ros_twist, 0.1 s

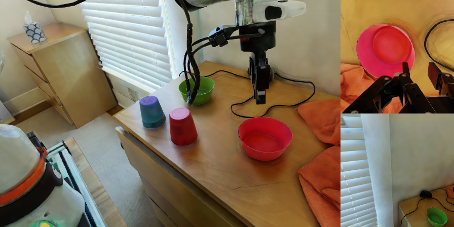R 519 -121 102, -15 -22 -96, 70 67 -26, 35. Camera 117 -385 434, 39 69 -61, 79 -59 -17

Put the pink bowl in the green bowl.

twist: {linear: {x: 0.018, y: -0.012, z: -0.010}, angular: {x: 0.04, y: 0.03, z: 0.05}}
gripper: {position: 0.035}
